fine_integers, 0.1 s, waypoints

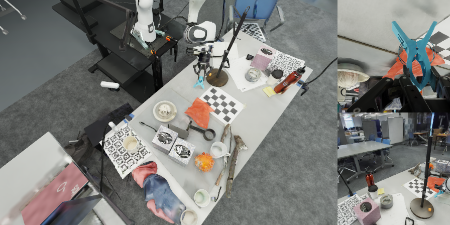R 599 -99 117, 36 -59 -72, 86 51 2, 32. Camera 896 -793 1028, -29 35 -89, 76 64 0
59884,-9851,11670,12139,20967,-4665,3184

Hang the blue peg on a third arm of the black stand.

56221,-9541,17670,12209,21256,-4704,21
